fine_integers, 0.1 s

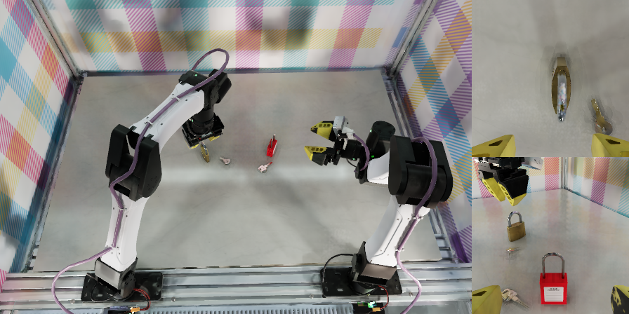R 370 -207 128, 37 93 -6, 93 -37 -1, 64. L 386 106 106, 6 9 -99, 45 -89 -5, 43. Camera -174 22 948, 51 -1 -86, -2 -100 0
36955,-20685,12841,-15374,-10275,-14457,6440,38573,10552,10626,-29871,-6992,-1267,4286

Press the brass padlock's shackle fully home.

36955,-20682,12849,-15371,-10278,-14459,6450,37898,9800,13736,-30071,-7101,-1779,4344
